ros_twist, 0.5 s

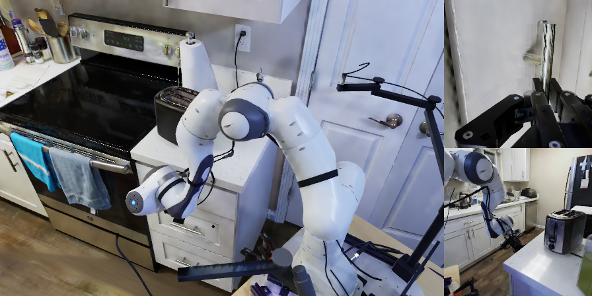R 543 107 -137, 28 -70 -66, -27 60 -75, 13. Camera -222 630 863, 56 -54 -63, -69 -73 1

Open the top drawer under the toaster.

twist: {linear: {x: -0.057, y: 0.144, z: -0.002}, angular: {x: 0.00, y: 0.00, z: 0.00}}
gripper: {position: 0.000}
